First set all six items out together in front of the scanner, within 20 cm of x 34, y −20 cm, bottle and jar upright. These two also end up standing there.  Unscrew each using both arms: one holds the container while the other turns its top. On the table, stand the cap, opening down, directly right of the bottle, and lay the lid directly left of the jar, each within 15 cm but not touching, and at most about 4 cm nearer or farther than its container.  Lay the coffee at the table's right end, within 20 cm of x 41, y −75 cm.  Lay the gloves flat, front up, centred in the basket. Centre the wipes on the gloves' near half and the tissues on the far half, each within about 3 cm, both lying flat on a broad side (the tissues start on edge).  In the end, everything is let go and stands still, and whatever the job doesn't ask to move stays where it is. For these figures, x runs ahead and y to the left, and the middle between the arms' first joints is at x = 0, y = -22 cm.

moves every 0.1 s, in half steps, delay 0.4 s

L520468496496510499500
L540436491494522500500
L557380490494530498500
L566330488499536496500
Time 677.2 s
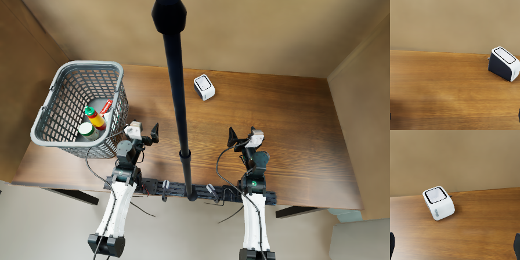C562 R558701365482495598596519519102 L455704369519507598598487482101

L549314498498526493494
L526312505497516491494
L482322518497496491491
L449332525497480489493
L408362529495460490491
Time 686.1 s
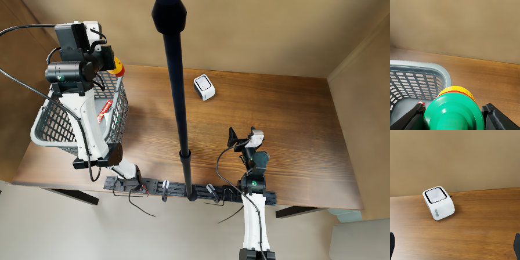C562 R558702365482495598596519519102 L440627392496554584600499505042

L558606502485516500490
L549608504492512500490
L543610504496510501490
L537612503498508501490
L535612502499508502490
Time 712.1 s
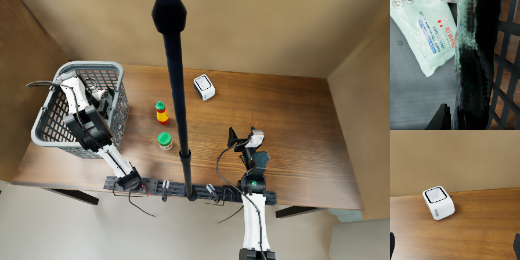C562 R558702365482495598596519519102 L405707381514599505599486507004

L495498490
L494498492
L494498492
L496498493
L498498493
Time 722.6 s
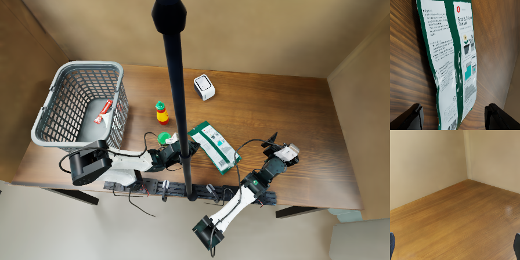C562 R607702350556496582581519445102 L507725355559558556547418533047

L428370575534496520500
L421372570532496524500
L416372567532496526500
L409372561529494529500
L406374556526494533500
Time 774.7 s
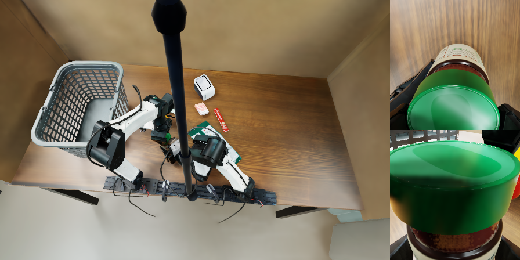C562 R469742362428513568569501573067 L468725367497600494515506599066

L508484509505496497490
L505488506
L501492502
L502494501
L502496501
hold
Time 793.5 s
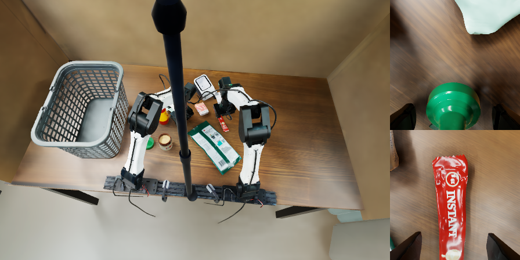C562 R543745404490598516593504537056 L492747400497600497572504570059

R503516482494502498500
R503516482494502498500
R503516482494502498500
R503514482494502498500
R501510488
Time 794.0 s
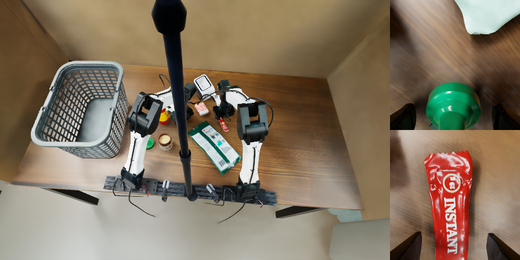C562 R543750403490599513593504537055 L492747400497600497572504570059

R500506494
R499504496
R499504498
hold
hold
hold
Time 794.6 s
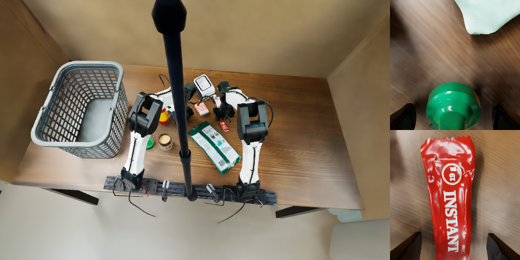C562 R544751401491599511593504536055 L492747400497600497572504570059

hold
R499500502500500500463
R499500502500500500463
R499500502500500500483
R501498502500500500493
R501498502500500500493
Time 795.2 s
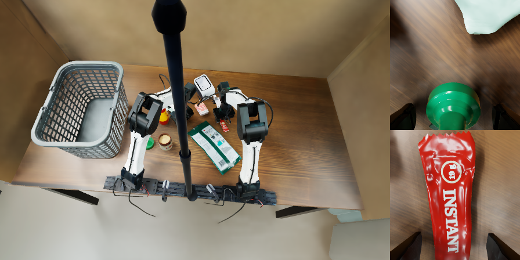C562 R544751401491599511593505536036 L492747400497600497572504570059

R499498502500500500493
R499470502 L502480501
R499440502 L501460502
R547436510500510500490 L505430504504502499500
R592440521504518501490 L510408507509502497500
R638452520502526501504 L537402488535512487500
R656458515502528501500 L565402469560520480500
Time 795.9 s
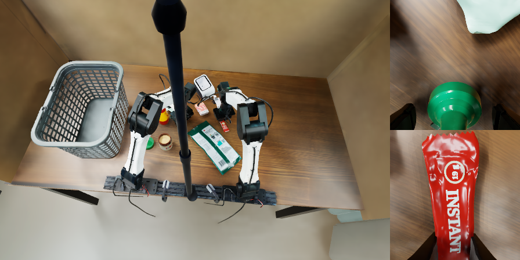C562 R544751399492599508593505536026 L491746400496600496572505569059

R657464513504526501490 L575414430570520475500
R652472507502524501490 L563436408567512472500
R653480504504524501504 L540464401559500463500
R654490502504522501500 L528478400552494457500
R654492495506520500490 L524492392541492447500
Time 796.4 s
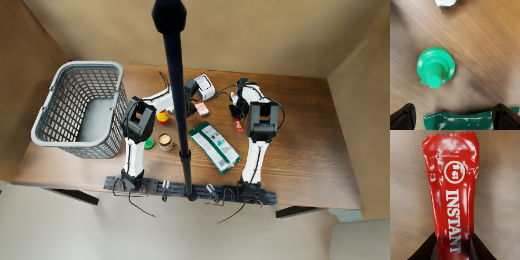C562 R570745399493600504599506515026 L502728396510597522578479559059

R654490495509520498490 L523500388532492441500
R650490494509518498504 L515526379518496441500
R648490494511516497500 L510548376504498443500
R623496493511512497490 L498574395490498462500
R600498494511508497490 L488588419483498480500
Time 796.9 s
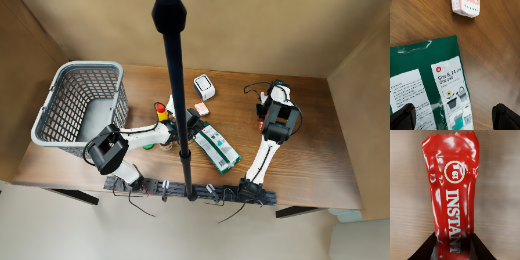C562 R600745398494600505600506494026 L514719376543572554565433537059

R558510501509500498504 L483588458485494494500
R528522510507496498500 L479586479489492501500
R509524511504494499490 L477570493493492504500
R500524506502494501490 L476562495494494507500
R496514501501494502504 L478540496496496505500
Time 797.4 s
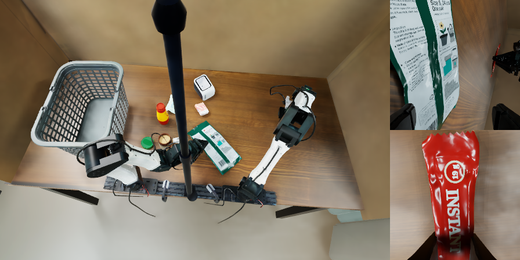C562 R627747394497600509598505479026 L518726354568549554539413530059

R494508498 L480528496496496505500
R495504496501496502490 L482518497496496505500
R492504498 L484514497497496503500
R493504496501496502504 L484514497497496503500
R491502495 L484514497497496503500
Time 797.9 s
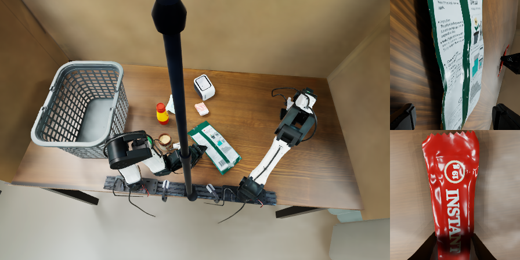C562 R630751396499599512598504479026 L517736353567551554538414533059

R491502495499496504490 L486512498
R493502496 L490508499
R493500496499496504504 L494504500
R494500498 L496504499
R494500498499498502490
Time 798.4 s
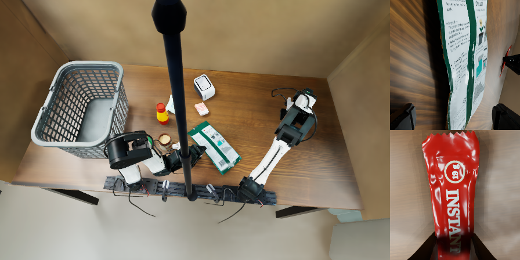C562 R631751396499599512598503479026 L516737352567552554539414534059

R494500498
R494500498499502502504
R496500499
R496500499499502502490
R496500499
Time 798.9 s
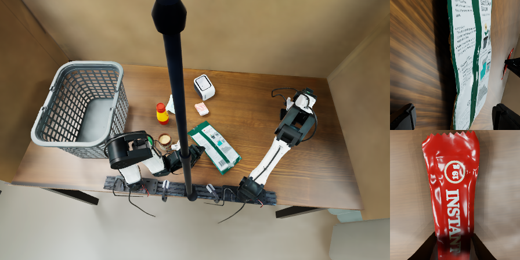C562 R631751396499599513598503481026 L515738352565553554539415535059

R498500499500502500504
hold
R499500498500502500490
R501500498500502500525
R502500499500500500525
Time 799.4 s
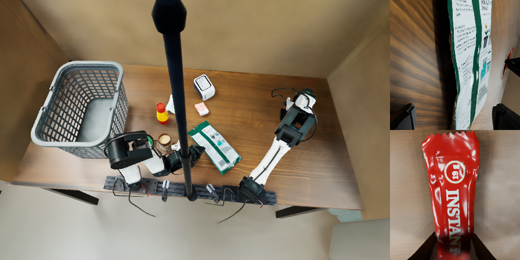C562 R630751396498599513598504481026 L515738352565553554539415535059

R502500501500500500516
hold
hold
hold
hold
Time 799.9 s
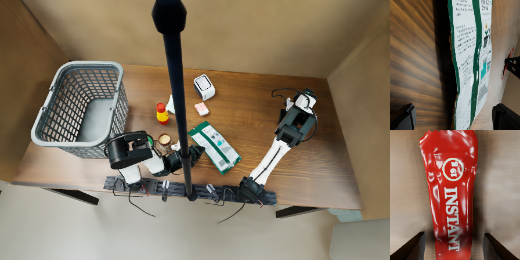C562 R630751395498599512598505481050 L515738352565553554539415535059

R505498504
R505498504
R505498506
R505498506
R505498506
R505498504
R505498504
R503498503
R503464503
R504428501
R466422501501514498500
R429430502499528496500
R379446491495542496506
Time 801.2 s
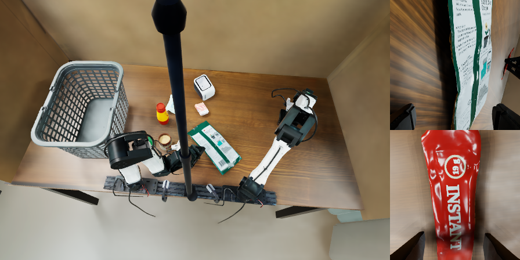C562 R629751395496599511598506481050 L515738352565553554539415535059

R354454486493550496506
R350466479496556493508
R357478475497560491506
R360482471499560489508
R360484471501558488505
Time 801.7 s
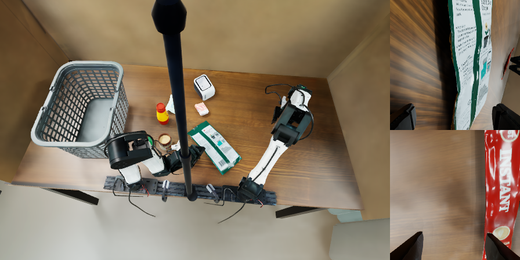C562 R615745393493600504595508471054 L515738352565553554539415535059

R361484469506556487506
R362486467510556488500
R368488465513552491500
R373492463515550492500
R398496464512542495500
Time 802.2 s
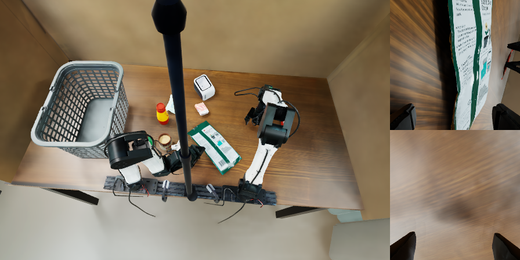C562 R579746387497600498583502444067 L515738352565553554539415535059

R419502464509534497500
R448506470509526497500 L515500513503500497500
R467508471509518498500 L528500525504498495500
R484496483509512498500 L540502535
R492494485504508499500 L551498540502500499500
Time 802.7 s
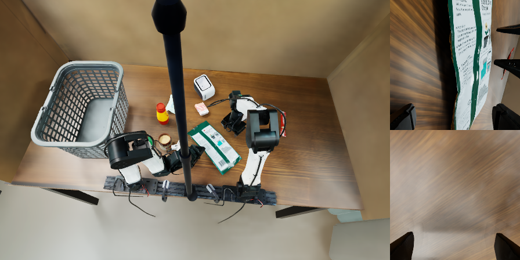C562 R554749380500600502570501429069 L515738352565553554539415535059

R496494486 L550496544
R498494487 L549496546502502499500
R498494487 L544494540
R498494487 L541492537503502497500
R497494489 L530492526
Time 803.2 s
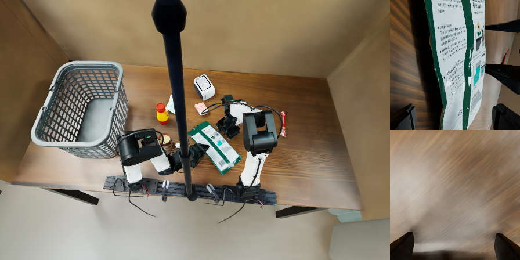C562 R548751378501600504564503423069 L521738356566550556537413534059

R499494496 L519494520
R500494500 L512494516
R499494502 L510494515
R499494504 L511494514
R501494504 L511494514
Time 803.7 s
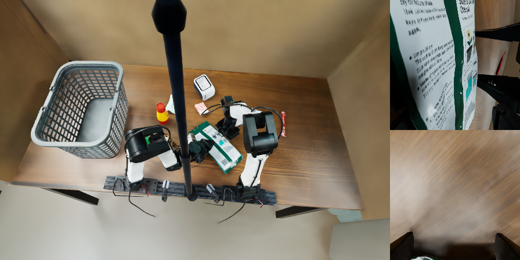C562 R548751376502600505563502422069 L527738361567549556536413533059

R501496504 L509494511
R501496502 L506494508
L505494504
L503496503
L502496501
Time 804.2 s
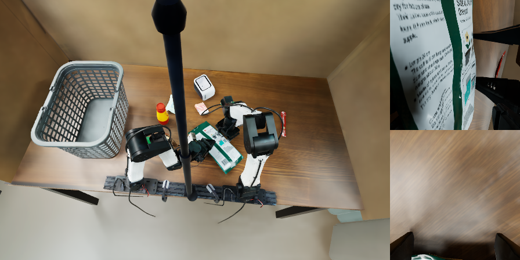C562 R548751376502600505563503422069 L528738362567548556536412533059

hold
hold
L500492500504500495460
L500486500509500490460
L498490499506500493467
L489510495501500502485
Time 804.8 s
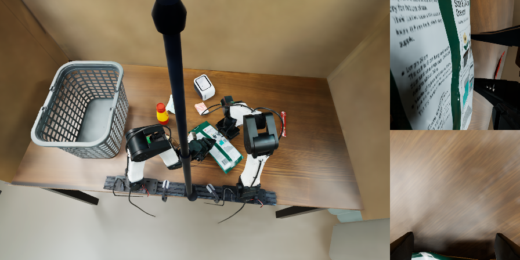C562 R548751376502600505563503422069 L529738363567548556536412532059

L488516492499500504494
L488514492
L488514492
L488514492
L488514492
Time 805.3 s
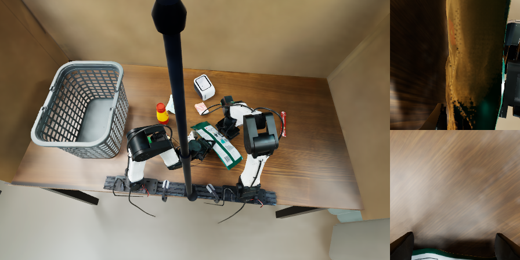C562 R548751376502600505563503422069 L530734364570542558531409529009

L490514493
L491512495
L493512496
L494510498
L496508499
L496506501
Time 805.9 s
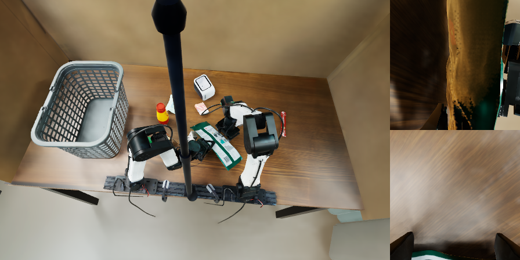C562 R548751376502600505563503422069 L529734363570542558531409528008

L496506501
L496506499
L496504499
L498504499
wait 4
R518486516501500498500 L488476492
R540472528 L477450485
R571452527512492489500 L448412493508496500500
R593444511518484480500 L432384505518494495500
R605432489525476472500 L423354527532492491500
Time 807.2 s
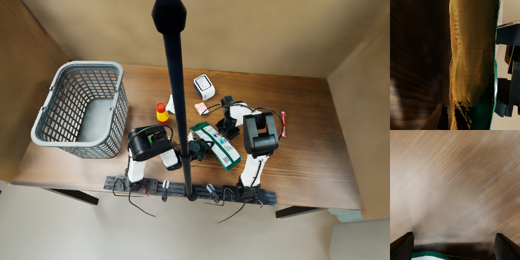C562 R548750376502600505563503422069 L529735363570543558532410529008

R613430469525474466500 L417334547541488487500
R616440459522474461500 L413330554547486489500
R616444461521472458500 L414334552550484492500
R604454464516474461500 L414334550551484496500
R592464465513476464500 L411334547550482500500
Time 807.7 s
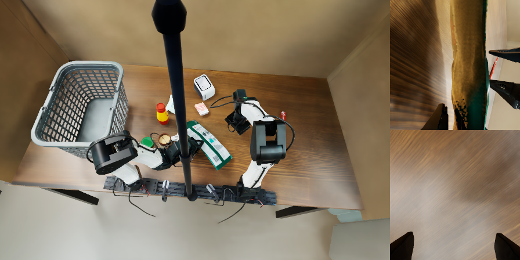C562 R561737380507598519566510426069 L513725362563548562537412530008

R560488474502482473500 L412322545551480503500
R532508478492486483500 L417298542553478503500
R515522486488492490500 L412290537555476506500
R513524485490496493500 L404294530552474509500
R513524485491500495500 L394300521547472516500
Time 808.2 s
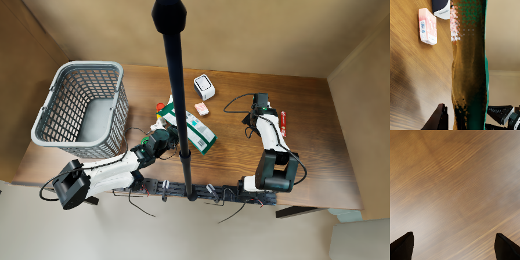C562 R581722376522588541576510436069 L492704370551535579537409517008

R512524487491500495500 L392302514546470520500
R509520490493500496500 L388302504543468523500
R506514495 L384308497540466526500
R503512497 L378312489537462532500
R501508498 L375316484533460537500
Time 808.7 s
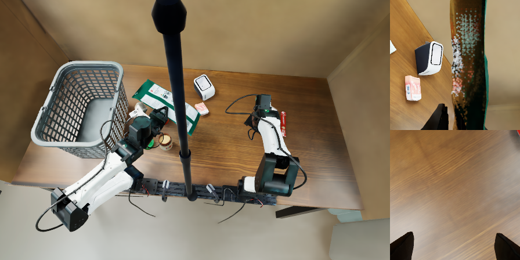C562 R583722375524588541579506440069 L473677377530523593544411508008

R500504500 L371320477527456541500
L369332476519454547500
L367344471509452553500
L364350466503450555500
L363366464491450560500
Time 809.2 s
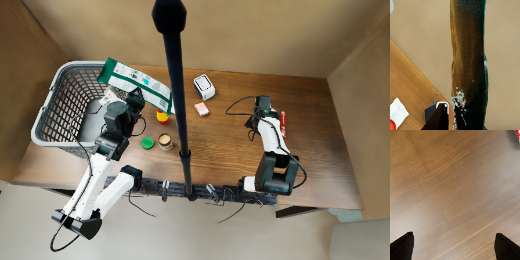C562 R584724374526588539580503440069 L450651379500514599558419512008

L363382464482450561500
L370414466467456561500
L378438468456462558500
L392470470445472553500
L400492477438480548500
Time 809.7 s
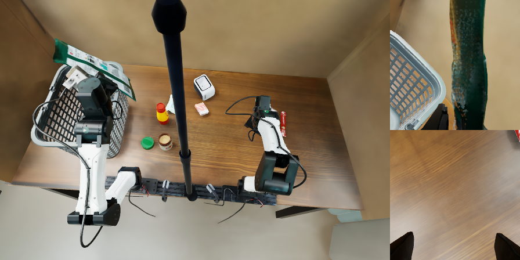C562 R584724374526589539580503440069 L422633379459518589570443543008

L416518479434490541500
L425532484431496536500
L438556492428506527500
L444570500425512520500
L455582505427520514500
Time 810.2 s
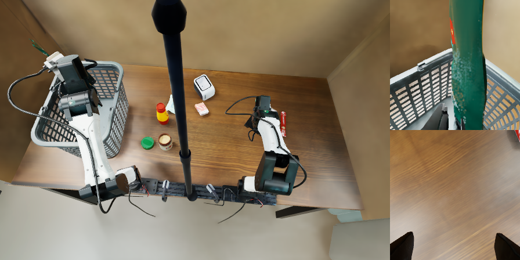C562 R584724374526589539580503440069 L397640382433540563565491576007

L463594512428526510500
L473610515429532506500
L478620517429536502500
L487624517432540499500
L493622517437544496500
